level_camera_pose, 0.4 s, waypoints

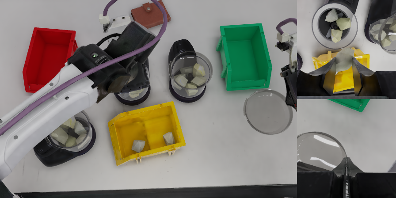R 322 701 269, -17 91 39, 91 -1 41, 3. L -35 705 318, 9 85 51, 97 -19 15, 29. Camera 868, 0 93 36, 100 0 0
R580675317483591539591499541003 L491676330509585551597481515029

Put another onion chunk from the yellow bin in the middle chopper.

R580675317483591539591499541000 L482680340480583552588491547025
